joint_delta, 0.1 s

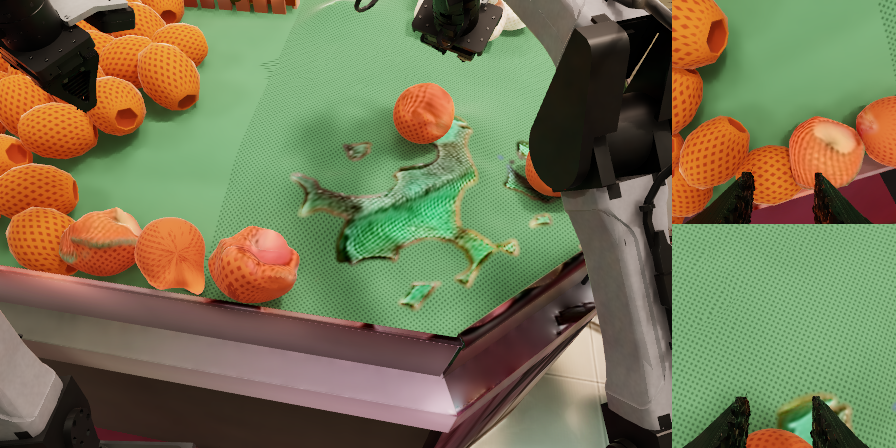R joints 18 141 144 -66 20 44, 559 -154 150, 50 -20 -84, -50 -86 -9, 33. L joints 6 105 112 -87 0 43, 362 316 223, 17 2 -99, -59 -80 -12, 32. Camera -84 -8 559, 61 4 -79, 3 -100 -3

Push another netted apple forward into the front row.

R499500496501493498499 L500500500500500500499
